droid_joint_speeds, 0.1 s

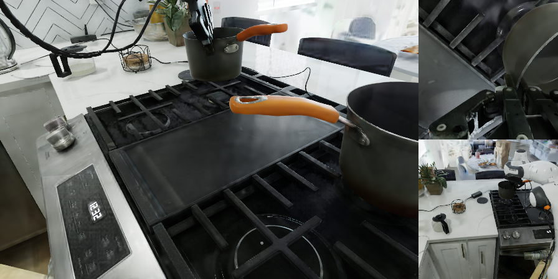R joints -18 26 -24 -81 7 117 45, 584 -456 170, 10 -19 -98, 99 8 9, 4. Camera -58 -641 333, 80 25 -54, 26 -96 -5

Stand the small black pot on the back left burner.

[-0.02, 0.08, 0.00, -0.02, 0.03, 0.09, -0.01, 1.00]
